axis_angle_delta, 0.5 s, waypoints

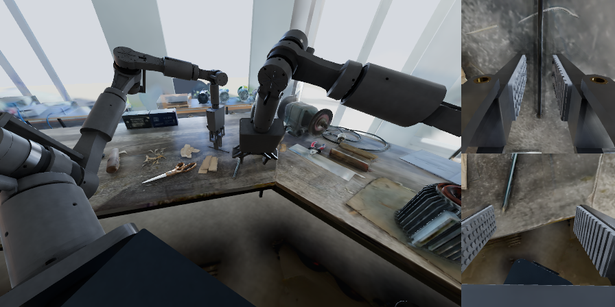R 446 161 139, 45 21 -87, 42 -91 0, 65. L 614 412 28, 0 -1 -100, 100 1 0, 22. Base. Head 29 36. Camera 48 27 460, 72 39 -58, 48 -88 0

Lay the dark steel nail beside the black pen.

right position: 0.0 0.0 0.0; gripper: 6.6
left position: 0.0 0.0 -1.2; gripper: 2.3
base: 0.0 0.0 0.0
head: -0.1 -0.1
